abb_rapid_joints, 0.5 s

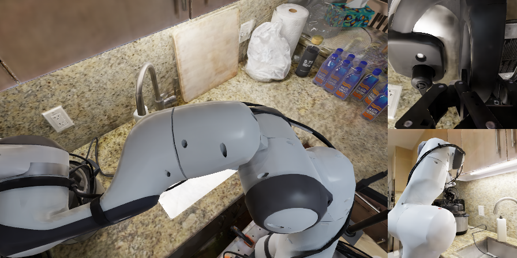R joints 10 18 39 -90 -30 125 47, 558 483 320, 41 10 -90, -24 97 0, 28. Camera 102 296 889, 44 -40 -80, -67 -74 0
MoveAbsJ [10.4,18.3,39.4,-90.3,-30.2,124.6,46.6], vmax, fine, tool0;
g_MoveTo 27.9;

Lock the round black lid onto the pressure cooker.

MoveAbsJ [5.3,12.4,38.7,-100.4,-28.3,134.7,42.8], vmax, fine, tool0;
g_MoveTo 0.6;
